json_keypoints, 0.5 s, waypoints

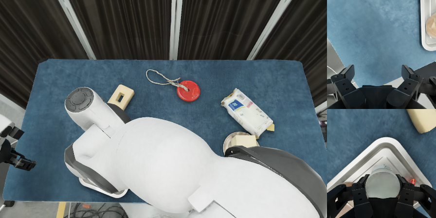R 406 197 60, -2 1 -100, 54 -84 -2, 47. L 307 444 150, 0 0 -100, -44 -90 0, 85. Camera 208 -16 859, 37 3 -93, 4 -100 -1
{"right": {"points": [407.8, 195.4, 179.6, 387.5, 224.9, 60.3, 423.8, 168.5, 59.1]}, "left": {"points": [306.9, 444.1, 269.7, 283.9, 396.5, 149.9, 329.7, 490.6, 149.4]}}

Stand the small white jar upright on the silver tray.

{"right": {"points": [410.0, 200.5, 174.5, 402.0, 212.4, 54.5, 416.7, 189.5, 54.4]}, "left": {"points": [306.7, 444.2, 269.6, 283.6, 396.6, 149.9, 329.5, 490.8, 149.4]}}
